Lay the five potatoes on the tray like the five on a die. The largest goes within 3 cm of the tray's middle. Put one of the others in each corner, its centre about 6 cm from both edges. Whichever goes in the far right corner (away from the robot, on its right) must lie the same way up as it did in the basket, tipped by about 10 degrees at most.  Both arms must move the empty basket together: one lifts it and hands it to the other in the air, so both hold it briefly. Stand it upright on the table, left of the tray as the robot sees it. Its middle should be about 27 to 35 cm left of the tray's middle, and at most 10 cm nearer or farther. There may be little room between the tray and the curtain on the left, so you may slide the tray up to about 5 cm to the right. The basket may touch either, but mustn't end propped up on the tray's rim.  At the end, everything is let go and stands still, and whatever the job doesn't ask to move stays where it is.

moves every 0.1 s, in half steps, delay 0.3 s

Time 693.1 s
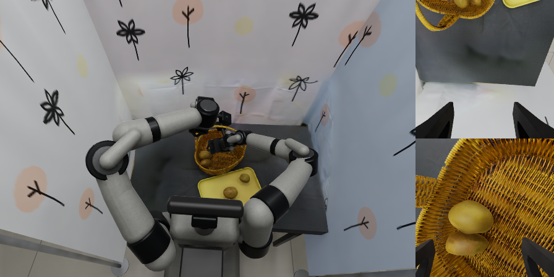C559 R511772394457587526588534533075e579681333 L492698373484599505499505400050e443632310

hold
hold
hold
R490516495499500499500
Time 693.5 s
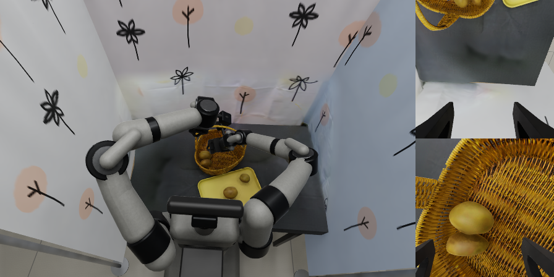C559 R511772394457586526588534533075e578681334 L492698373484599505499505400050e443632310

R478532490500498497500
R465550485497496497500
R461566481496496496500e459524529
R469566490e455520527
R469552495
R470540508
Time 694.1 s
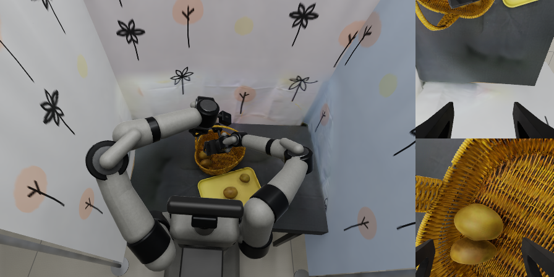C559 R506780393458587526588532534075e574685337 L492698373484599505499505400050e443632310

R476546503
R483538496e474516513
R489520497e477500510
R494506500500498500495
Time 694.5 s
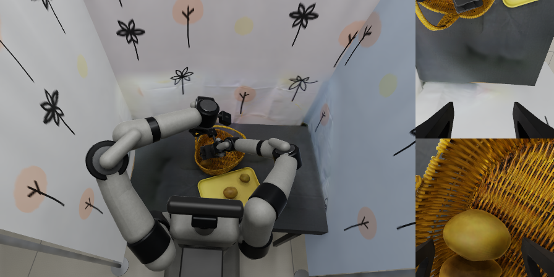C559 R502790393459588525589531534075e568689341 L492698373484599505499505400050e443632310

R494494508503498500495
R497496503500500500490
R499498501500500500490
R500498500500500500490
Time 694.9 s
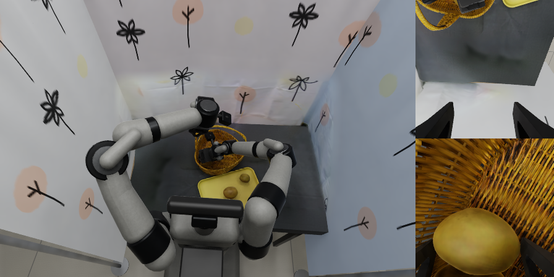C559 R501793392459588524588532535070e565691342 L492698373484599505499505400050e443632310

R499498501500500500490
R500498500500500500495
R500498503500500500495
R500498503500500500495
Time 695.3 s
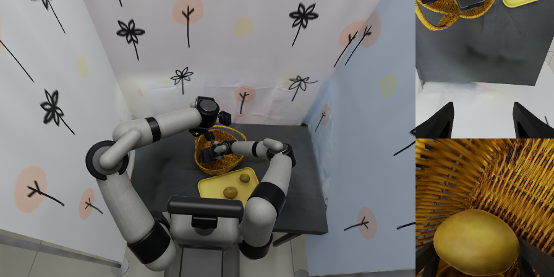C559 R501793392459588524588532535065e565691342 L492698373484599505499505400050e443632310

R501500501500500500505
hold
hold
R503478500
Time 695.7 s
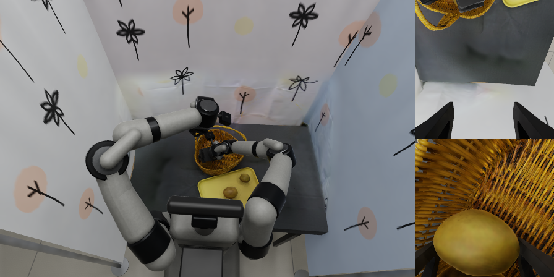C559 R500793392459588524588532535065e565689342 L492698373484599505499505400050e443632310

R507454502
R517418507
R531400510
R542404502499502501500
R544414495496502504500
R545456457484498512500
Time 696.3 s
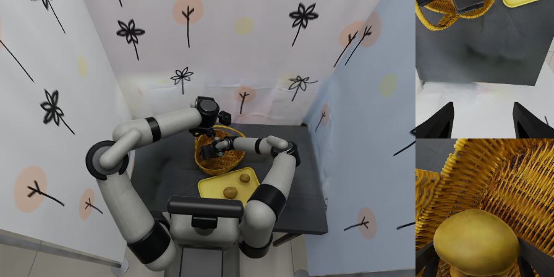C559 R502783392458588523588533535065e568684340 L492698373484599505499505400050e443632310

R545486430476494519500
R558492403485482513500
R570486386497470505500
R571470388508462503500
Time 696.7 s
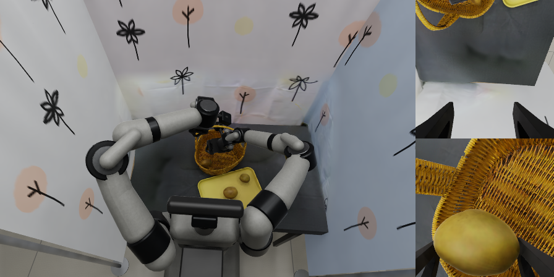C559 R510768387451586515584543533065e576671331 L492698373484599505499505400050e443632310

R574462399514462501500
R585474406514468498500
R594488410514474498500
R606506427513486496500e540490386
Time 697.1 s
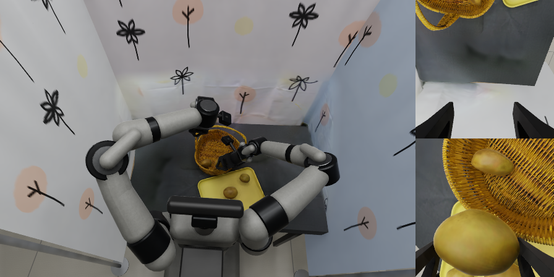C559 R522766365446584503573545551065e585664318 L492698373484599505499505400050e443632310

R610518437510494493500e537504392
R605542449507500493500
R595560450504502496500
R563578465
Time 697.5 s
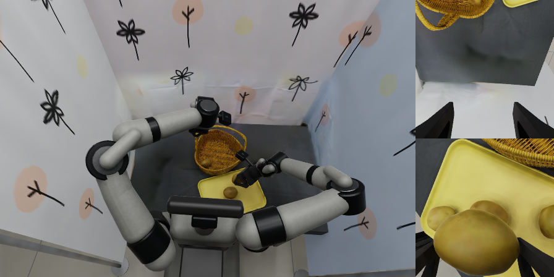C559 R544765348450587503565535568065e592659296 L492698373484599505499505400050e443632310

R536586481e521546524
R508586482e521554538
R498578480
R502564482
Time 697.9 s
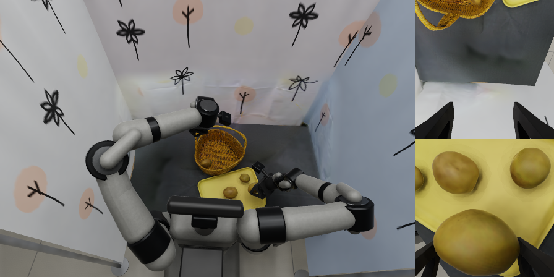C559 R558777342452588506566531568065e596662290 L492698373484599505499505400050e443632310

R499544496
R493524501
R494514500
R499508499501500499522
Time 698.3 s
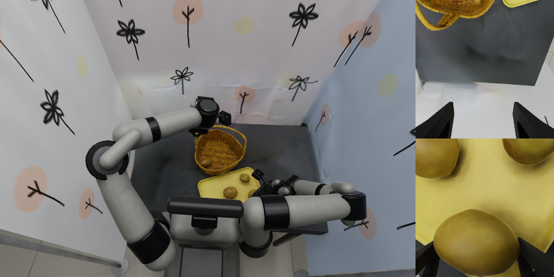C559 R559791339452587504566533567065e598671297 L492698373484599505499505400050e443632310

R499504499501500499522
R496502498500500500515
R496502498
R497502500
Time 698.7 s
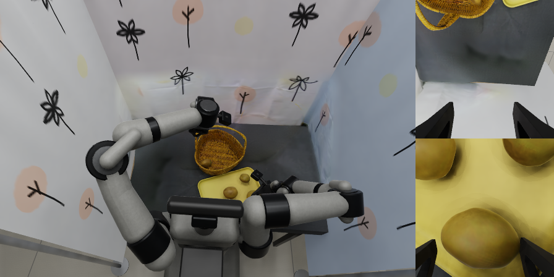C559 R559793340452588505566532567084e598672299 L492698373484599505499505400050e443632310

R499502499
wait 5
R507480499
R517458498
R525428501503496500500
R530410503504492499500
